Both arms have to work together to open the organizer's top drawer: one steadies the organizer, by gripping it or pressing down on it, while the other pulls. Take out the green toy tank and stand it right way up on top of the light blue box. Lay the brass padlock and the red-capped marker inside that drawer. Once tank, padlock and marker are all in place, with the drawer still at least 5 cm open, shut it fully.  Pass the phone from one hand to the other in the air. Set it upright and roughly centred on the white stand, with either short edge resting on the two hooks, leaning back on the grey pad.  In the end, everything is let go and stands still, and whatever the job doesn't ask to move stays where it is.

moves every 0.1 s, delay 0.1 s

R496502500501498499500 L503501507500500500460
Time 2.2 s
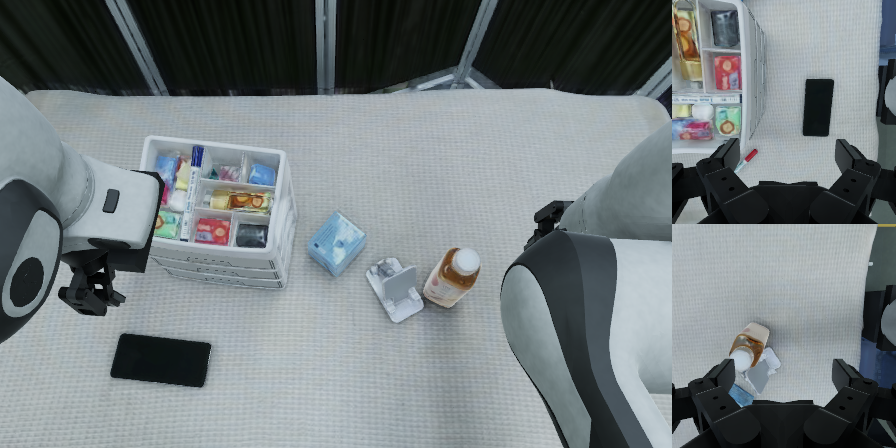C569 R562644285499600498498498400085e558559168 L439643291498600500492500400085e433559173

R491503500501496499500 L506503513500500500460
R479509501503490497500 L513507530500501500460
R468514501504485495500 L520511545499501500460
R453522500506478493500 L526515557498501499467
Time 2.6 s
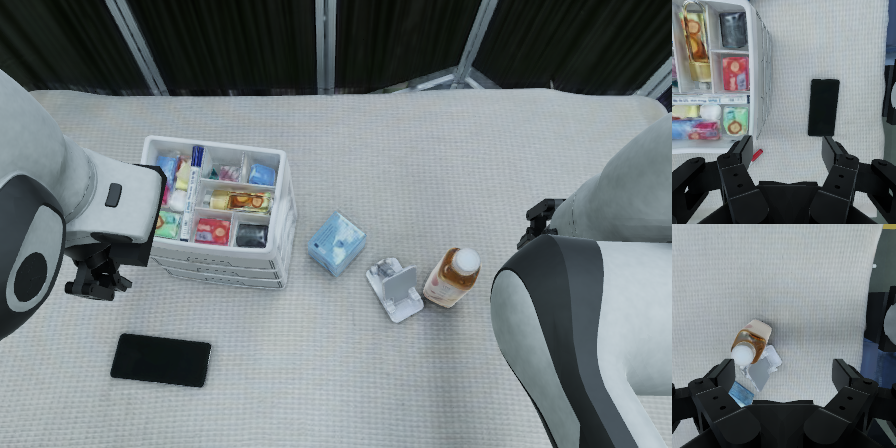C569 R558645287501600500504500400085e559559168 L441643296498600503491502400053e433557178

R443528498507473491500 L529518565497500499477
R436531497508470490500 L530520568496500499487
R435532497509468490500 L531521569496500499500
R436532499509467490500 L531520570496500499500
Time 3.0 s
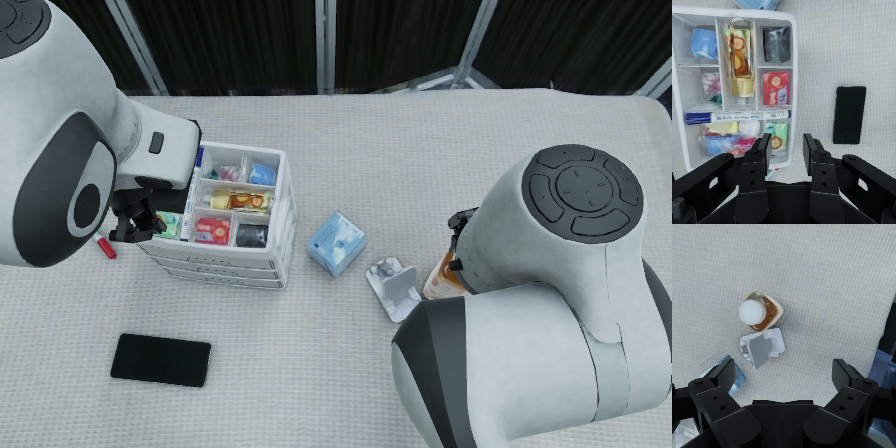C569 R538652287508599511532507406085e561559168 L448646313498600503489502401030e435552196

R437533501509467489500 L531519570497499499500
R437534503508467489500 L530519569497499499500
R435536504507467488500 L530518568
R434536504507467489500 L525516557498499499500
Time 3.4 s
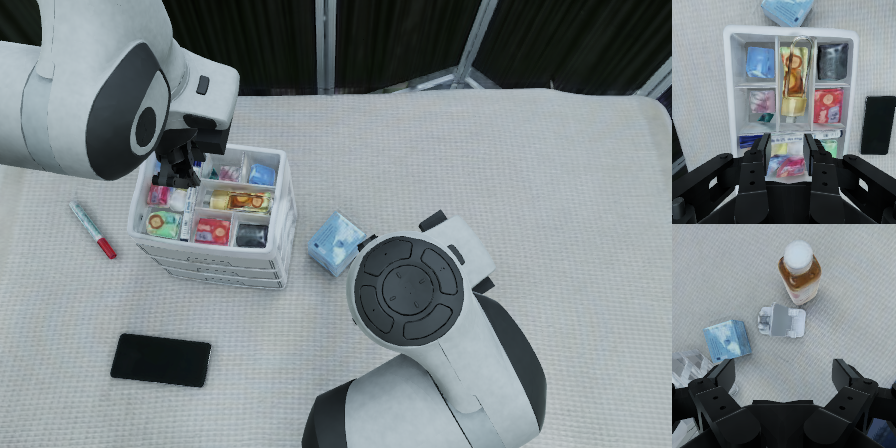C569 R518659287513596526563512423085e560557173 L456650331499600501489501401030e437551216

R432537504506467489500 L520514546
R430537505506468489500 L512510530
R428536506506469490500 L507507518
R426535508506469490500 L504504510
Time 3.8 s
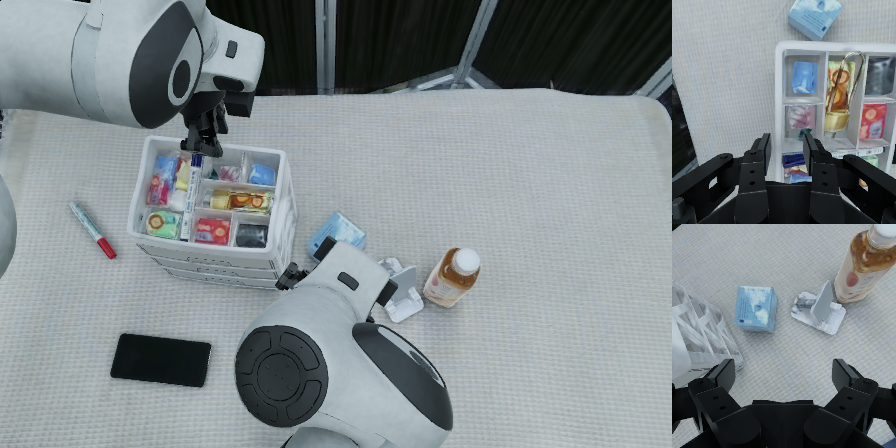C569 R498668287513591540587510451085e553554183 L460653341500600500488500401030e439553228

R425535509505470491500 L503502506
R429535511504472492500 L503502504
R433534512503475494500 L503503503
R447535519500482497500 L502503502
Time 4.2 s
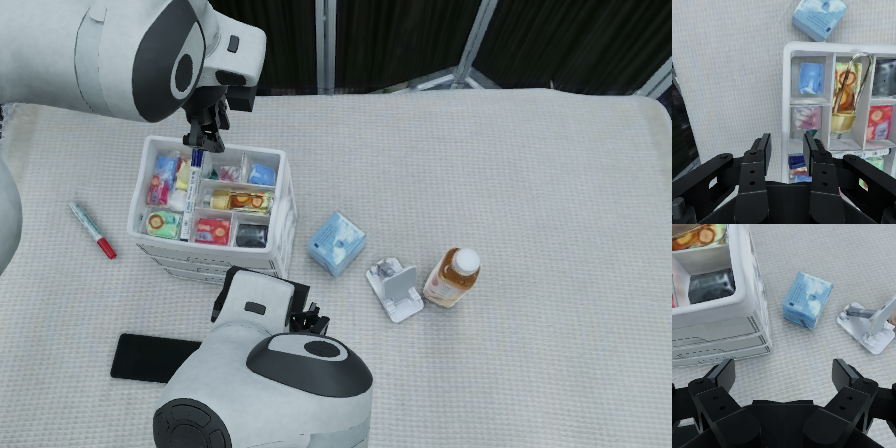C569 R479676288509584553598501482085e545553200 L460653342500600501489501401030e439553229

R462536525498488499500 L501503502
R477533527497495500500 L500502501
R486529525496499500500
R491521517496501501500
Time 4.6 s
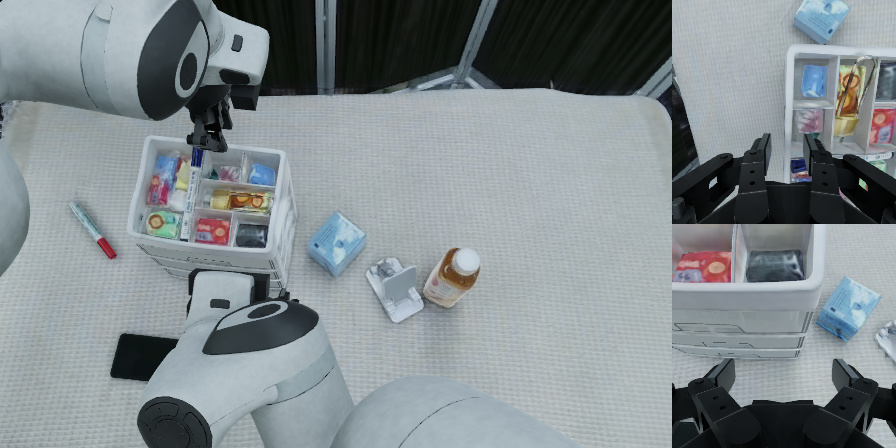C569 R471684294504584554600499493085e544554220 L461654343500600500490500401030e439554230

R493514510
R495508506 L499499499
R497505504
R499504503
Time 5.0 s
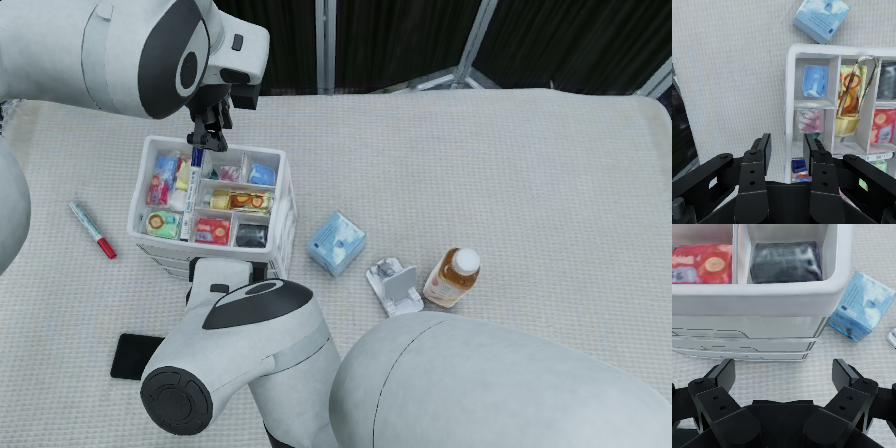C569 R469687296503585552600501493085e545556228 L461654343500600500490500401030e439554231

R499504503
R499504502
R498503501
R498502500
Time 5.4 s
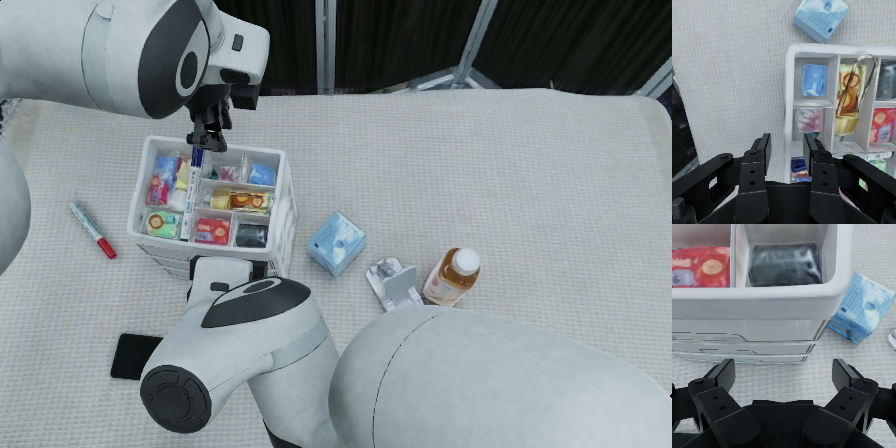C569 R470687297504585552600500492085e545556229 L460654342500600500490500401030e439554231

hold
hold
hold
hold
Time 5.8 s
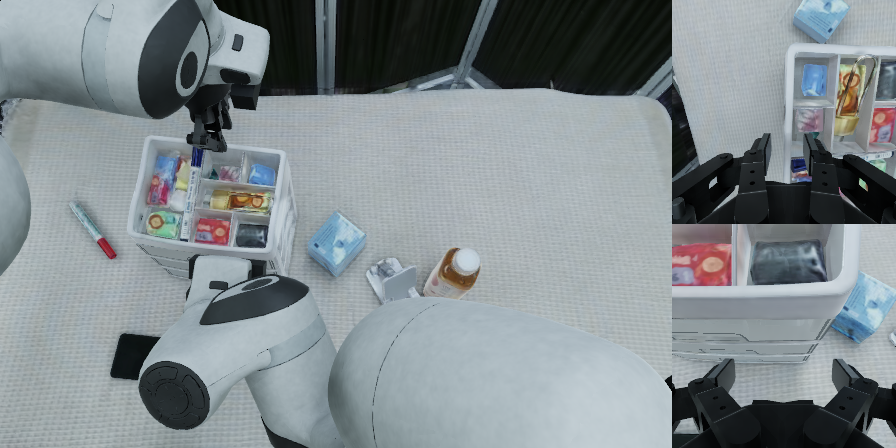C569 R469688297504585552600500492085e545557231 L460654342500600500490500401030e439554231

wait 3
R502499503 L500503499
R502499506 L500507499
R502499510 L500514499
R502500513 L500520499
R502501515 L500523500
R503503515 L501523501
R502504511 L501518502
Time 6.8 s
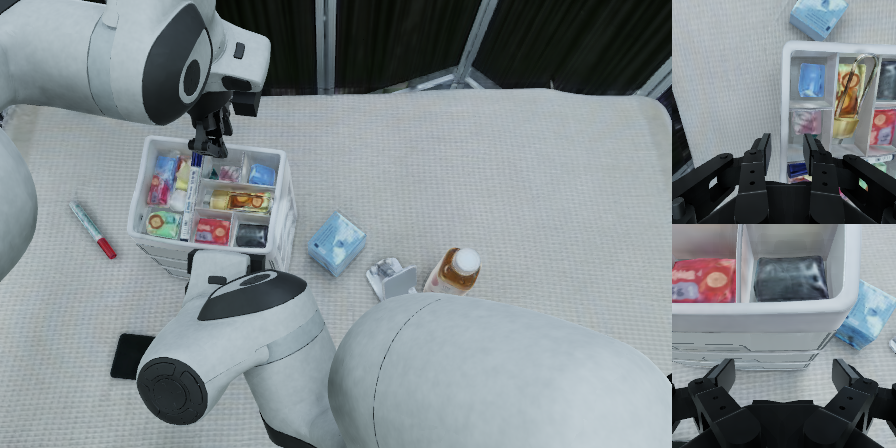C569 R469687300504584553600500492085e545557231 L460658341499600498490498401030e439554232

R502505507 L501512503
R501504504 L501507503
R501504503 L501505503
R501503503 L501505503
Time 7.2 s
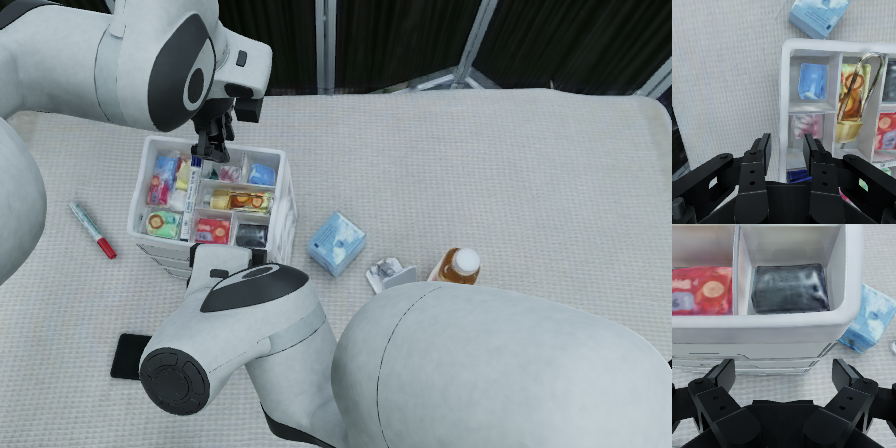C569 R469687301504585553600500491085e545558233 L460660341499600498490498401030e439554233

R502503503 L501505503
R501503503 L500505502
R501502503 L500504501
R500501502 L500502501
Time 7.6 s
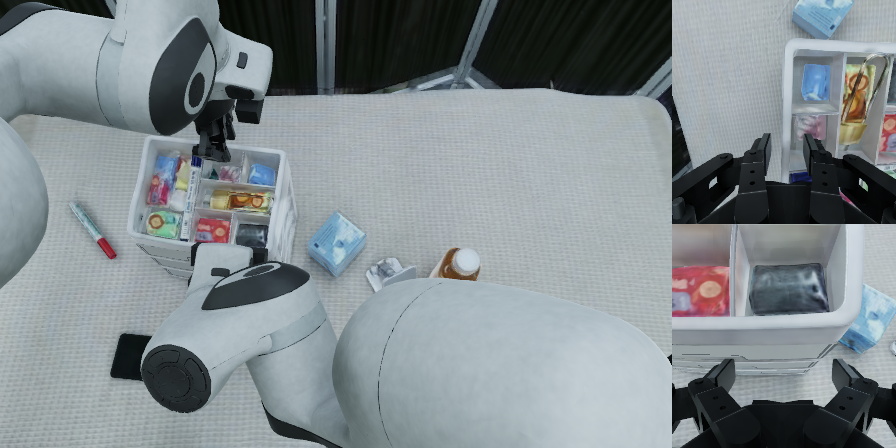C569 R470688301505585553600500491085e546558233 L461661342500600500490500401030e439554233

hold
hold
hold
hold
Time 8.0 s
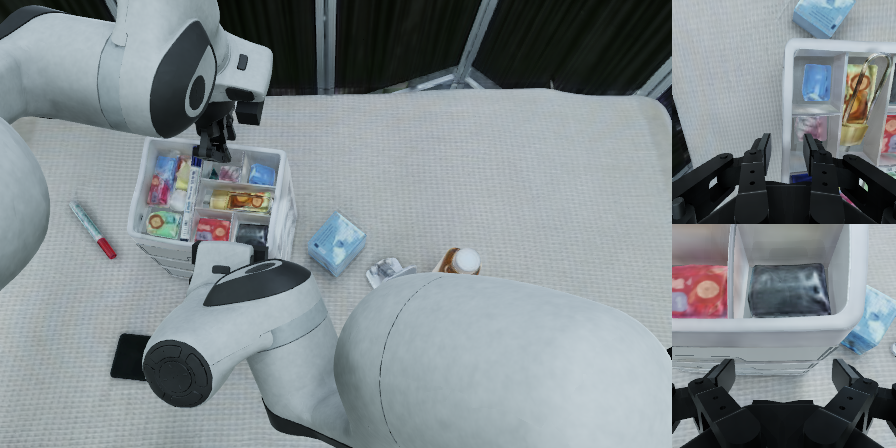C569 R470688302505585552600500492085e546558234 L461661342500600500490500401030e439554233

R500499500501499500460 L500500500500501500470
R500499500501499500460 L500500500500501500470
R500499500500499500460 L500500500500501500473
R500499500500500500460 L500500500500501500483
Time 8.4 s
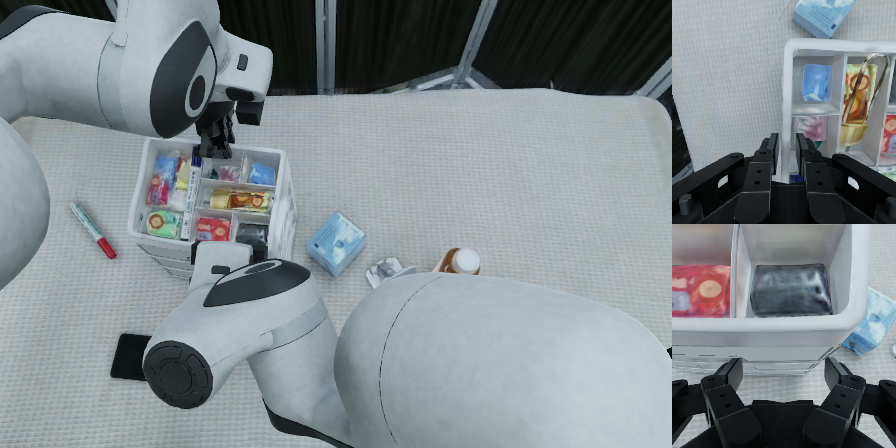C569 R470688302504585553600499493065e546558234 L461661343500600501489501401008e439554233

R500499499500500500460 L500500497499500499492
R500499499500500500460 L500500497499500499493
R500499499500500500460 L500500497499500499493
L500500497
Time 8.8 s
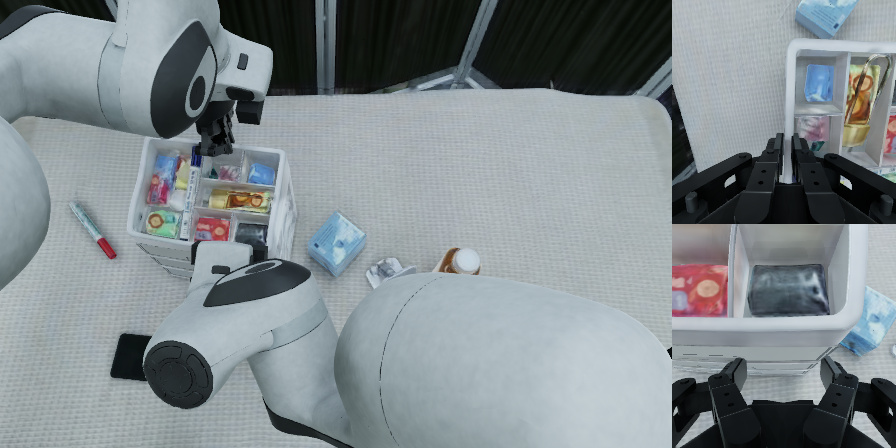C569 R470688302504585553600499493064e546558234 L461661343500600501489501401007e439554233

L500500497
L500500497
L500500497
R499499496 L500500497
R499499494 L500500497
R498499485 L500500497
R497499477498500501490 L500500497
R495499463495500501490 L500500497
R494499452493500501490 L500500497
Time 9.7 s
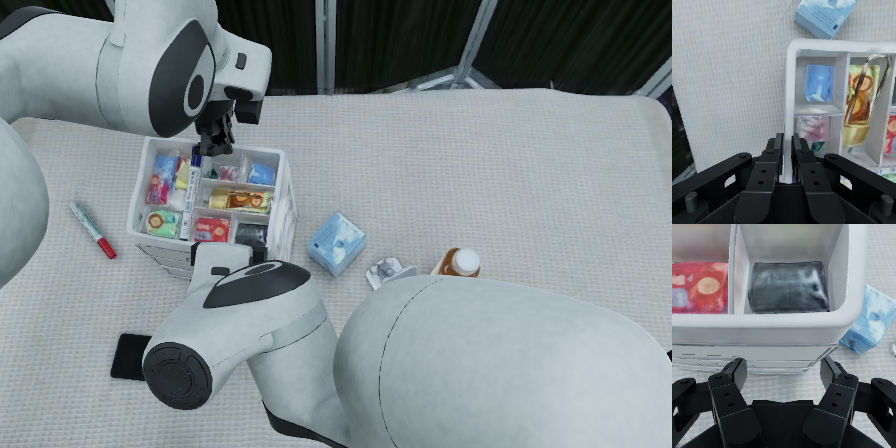C569 R469688300504586552600499493064e545558233 L460661343500600501489501401007e439554233

R494499444492500501490 L500500498
R494499442491500501490
R495499443493499501490
R496499446495499501490
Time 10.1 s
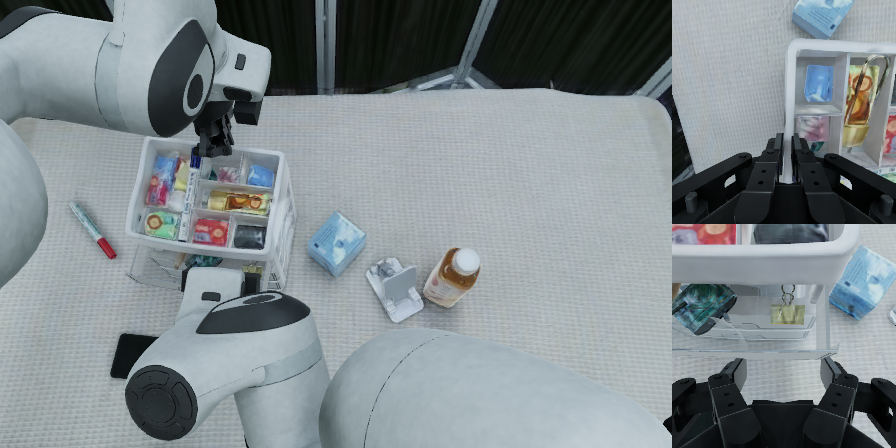C569 R467688285504590542600499492064e544555224 L460661342500600500488500401007e439554233

R497500453
R498500458
R499500468
R500500475
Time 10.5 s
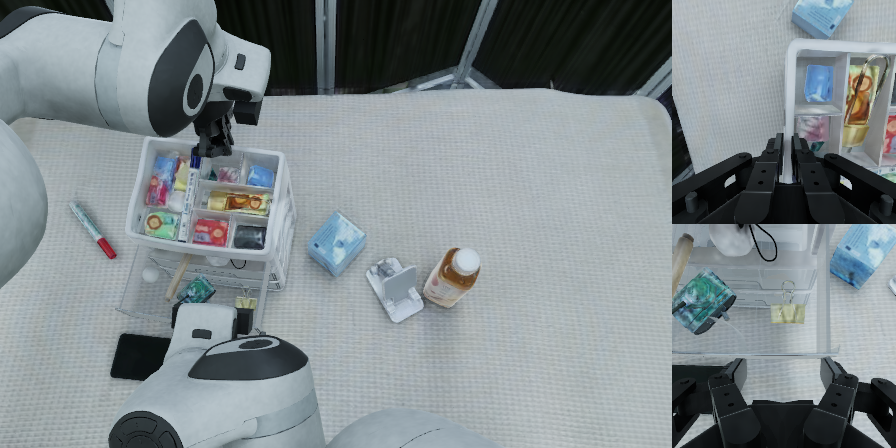C569 R466688275504591540600499493064e543554216 L460661342500600500488500401007e439554233

R501500484
R501500489
R501500492
R501500493
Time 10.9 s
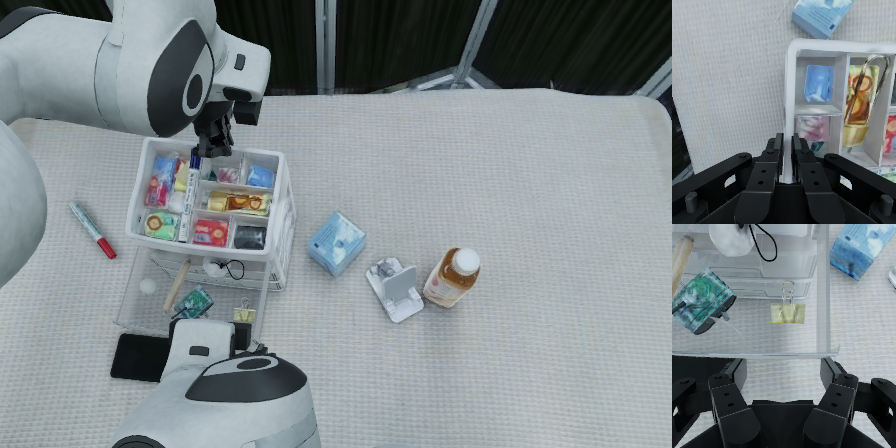C569 R466688272504591540600499493064e542553212 L460661342501600500489500401007e439554233

R501500493
R501500493
R501500493
R500500495
R500500497
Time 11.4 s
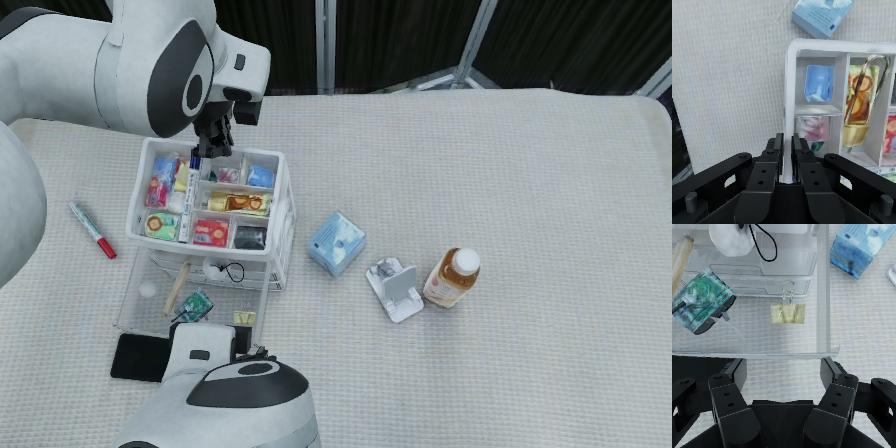C569 R466688270503591541600499494064e542553211 L460661342501600500489500401007e439554232

hold
hold
hold
hold
R500500501500501500516
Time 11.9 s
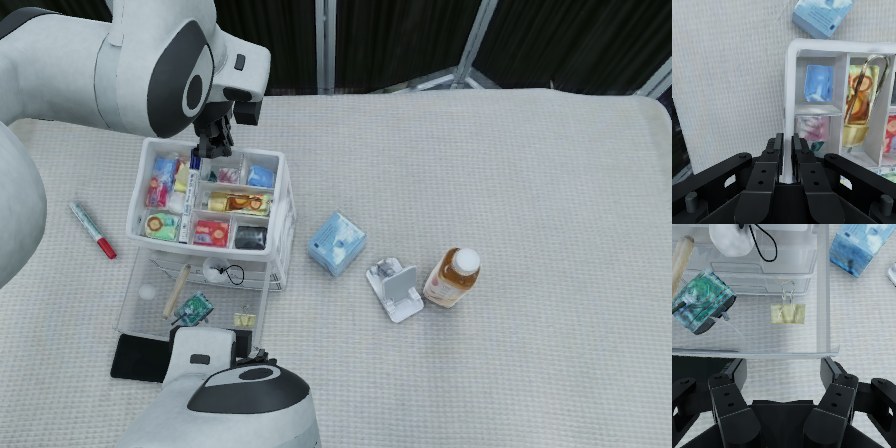C569 R466688270503591541600499494064e542553210 L460661342501600500490500401007e439554232

R500500501500501500516
R500500501500501500516
R501500501500501500510
R502500502
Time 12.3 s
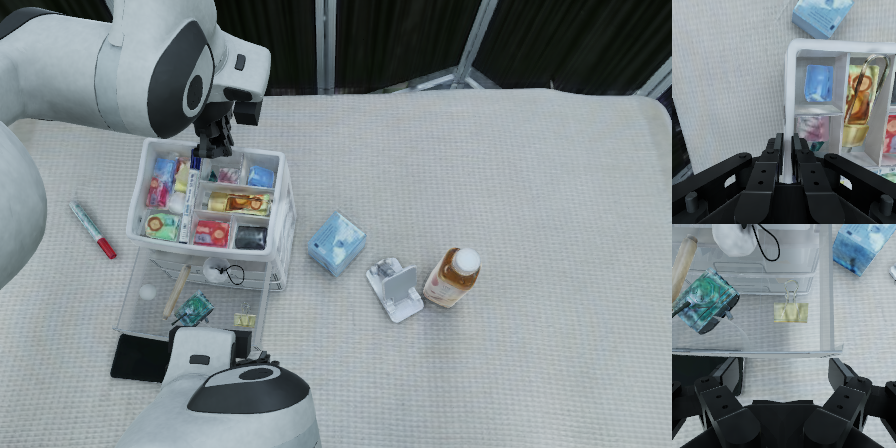C569 R465688270502591541600501493080e542553210 L460661342501600500489500401007e439554232

R503500502
R503500502
R503500502
R503501502
R503501501
R502501501
R502501501
R502499498498500499500 L499500502500501501520
R501498496496500499500 L499500501500501501520
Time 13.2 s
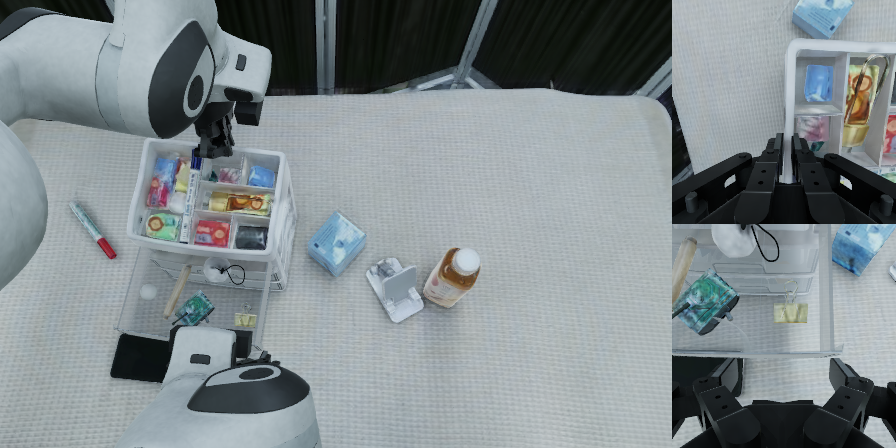C569 R466688270502592540600501492080e542553209 L461661342501600500489500401008e439554232

R500493488491499500500 L499493501500501501519
R498489481487498500500 L497486501500500501510
R498478481486500501500 L491474501500501501500
R499470484487502501500 L487463499
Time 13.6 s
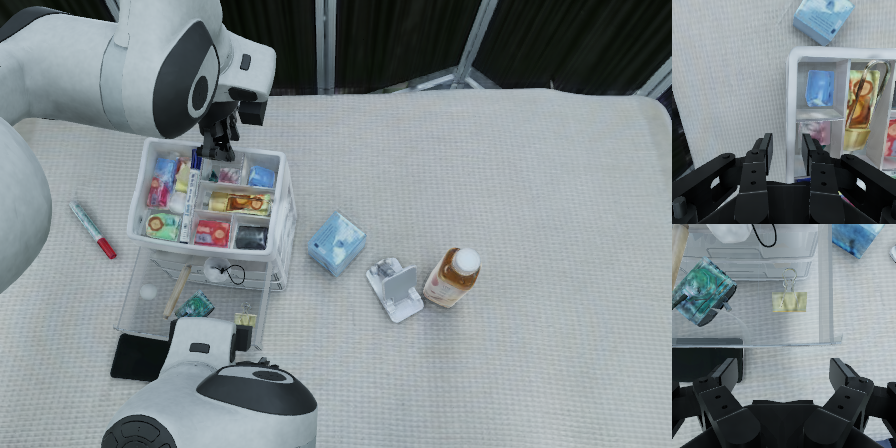C569 R465686266502596527600500490080e543553205 L462659343501600501489501401028e439554232

R501458491488506501500 L470467493499506501517
R500448497488509502500 L454475489498511501517
R494454508490512502500 L432490484498517501514
R490463516491514503500 L417502480497522501505
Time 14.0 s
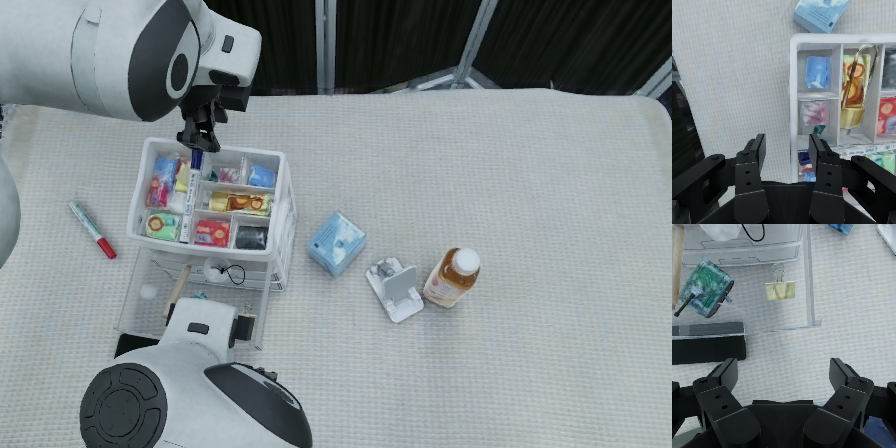C569 R466676264503599515598500482080e546552197 L456653343501600502483502401042e438553229

R484480527492519503477 L410513476497524501500
R479492537492523503477 L409518475498525500500
R474500545491527503480 L413523476500526500500
R469505552491529503489 L417527477500526500500
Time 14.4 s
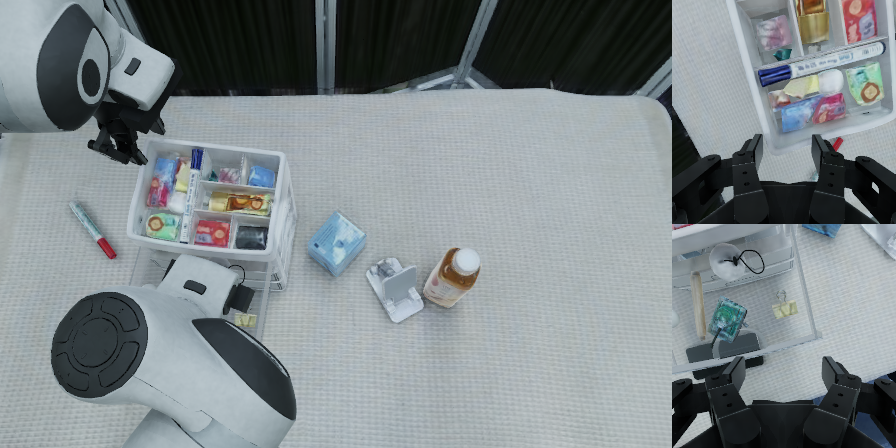C569 R462666273502600509592502460059e546552201 L427658339500600500459500409045e434553227

R469507549491527503500 L421532477500525500500
R470507545492524502500 L421542476499525501500
R475507534493518502500 L427552480499523501500
R480505525495513501500 L432559484499522501500
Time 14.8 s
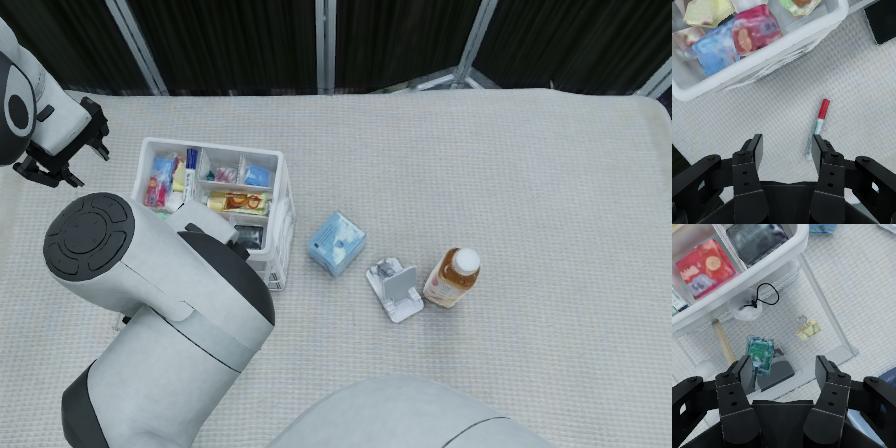C569 R457667284500600504580502440057e543553216 L406667334500600501442501419045e430553229

R486504515496508500500 L446569489499518500500
R490502509498504499500 L458577492499515500500
R493501506 L473577496499510499500
R495501505 L484574498498507499500
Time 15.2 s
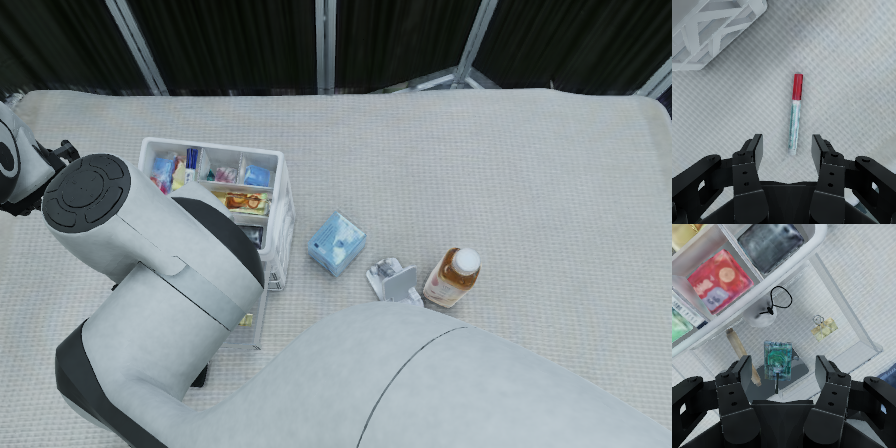C569 R454668288499600500575501434057e542555224 L390690329500600501429501430045e426558240

R496502504 L490556500499505500500
R496502504 L493540502499503500500
R495502503 L494520503
R495502502 L494506504
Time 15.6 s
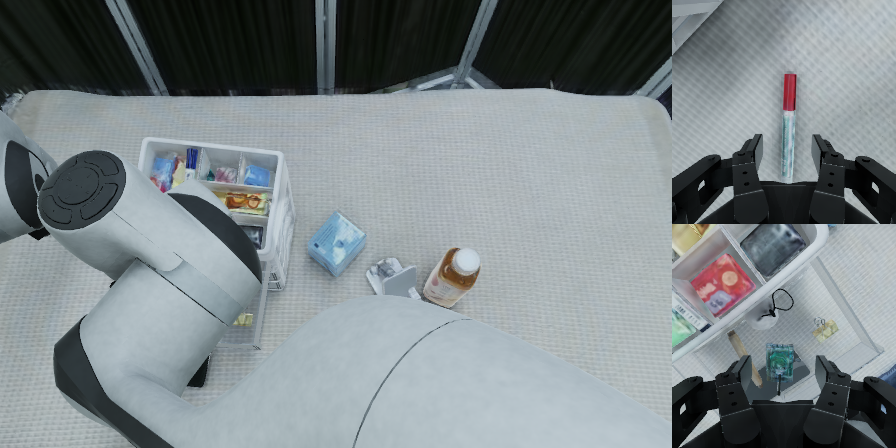C569 R453668289500600500574500433057e542556225 L389706328499600499427499432045e424563251

R496502500 L493498504
R498501499 L493496503
L493497502
L494498501
